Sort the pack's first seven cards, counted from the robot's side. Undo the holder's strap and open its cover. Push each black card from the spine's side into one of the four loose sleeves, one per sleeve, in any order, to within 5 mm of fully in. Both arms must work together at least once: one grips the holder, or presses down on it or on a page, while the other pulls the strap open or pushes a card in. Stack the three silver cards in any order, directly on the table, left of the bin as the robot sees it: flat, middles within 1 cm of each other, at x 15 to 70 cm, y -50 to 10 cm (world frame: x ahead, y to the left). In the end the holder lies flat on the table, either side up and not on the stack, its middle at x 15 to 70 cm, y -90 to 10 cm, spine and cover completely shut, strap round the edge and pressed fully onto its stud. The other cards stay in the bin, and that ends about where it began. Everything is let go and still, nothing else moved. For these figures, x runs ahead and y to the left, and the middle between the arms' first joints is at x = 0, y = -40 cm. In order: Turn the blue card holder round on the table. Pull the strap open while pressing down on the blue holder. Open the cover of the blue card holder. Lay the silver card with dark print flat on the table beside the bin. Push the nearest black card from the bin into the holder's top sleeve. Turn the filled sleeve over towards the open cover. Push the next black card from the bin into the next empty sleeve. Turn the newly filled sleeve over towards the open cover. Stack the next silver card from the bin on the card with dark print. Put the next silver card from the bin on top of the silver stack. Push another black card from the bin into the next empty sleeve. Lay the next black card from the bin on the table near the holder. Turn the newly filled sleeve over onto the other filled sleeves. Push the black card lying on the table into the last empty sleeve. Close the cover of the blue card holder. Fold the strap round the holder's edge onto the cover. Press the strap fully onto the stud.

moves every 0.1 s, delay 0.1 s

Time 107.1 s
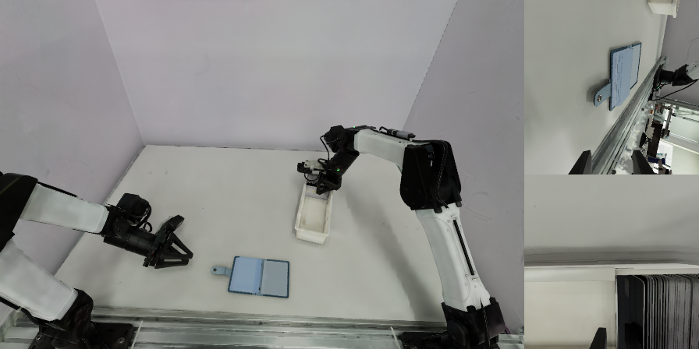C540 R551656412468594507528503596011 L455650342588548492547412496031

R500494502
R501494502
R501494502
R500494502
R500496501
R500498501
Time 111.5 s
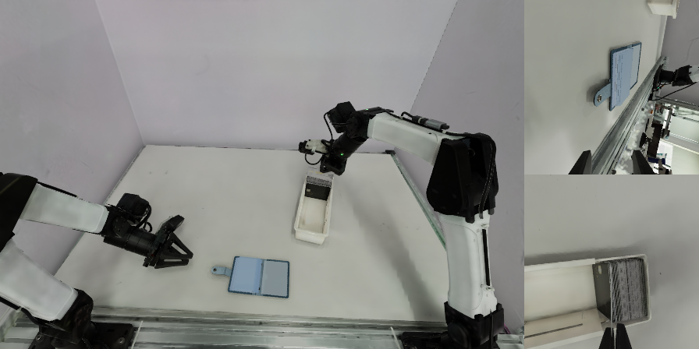C540 R551633413475591532535478591000 L455650342588548492547412496031

hold
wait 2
R488499495496505504500
R476497491492511508500
R466497487489516513500
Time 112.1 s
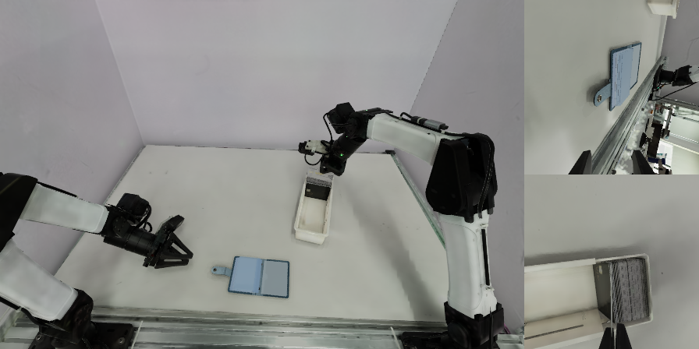C540 R551634412475592531539480590000 L455650342588548492547412496031

R457492485487518516500
R453488484488519518500
R453485486488520519500
R454489486487521519500
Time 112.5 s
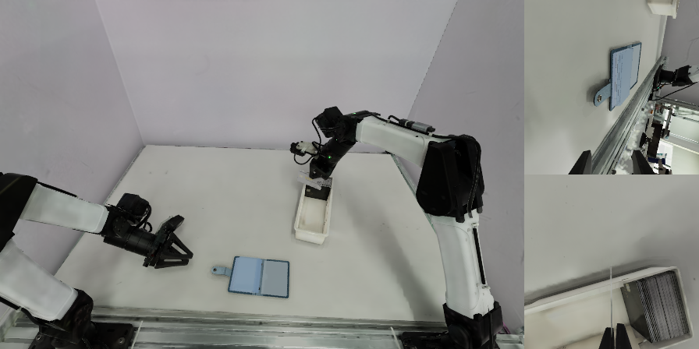C540 R538636407468592524557499582000 L455650342588548492547412496031

R454493487487521519500
R454502489488520519500
R453509491489520519500
R463509493492515516500
